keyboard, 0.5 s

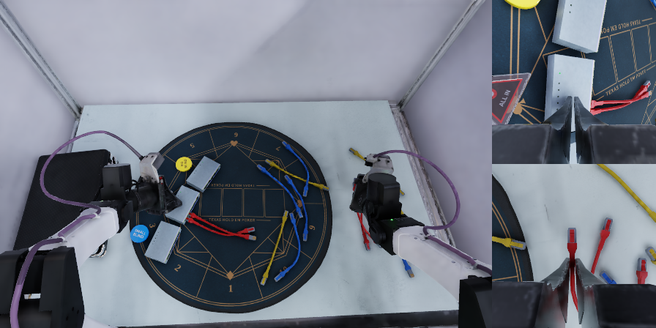R 335 787 326, 12 64 76, 99 -2 -14, 6. L -178 792 302, 56 65 51, 82 -50 -26, 0. Camera 837, 2 88 47, 100 -2 0

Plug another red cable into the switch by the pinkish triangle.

R> a4 r82 w3 i1 q1 x6
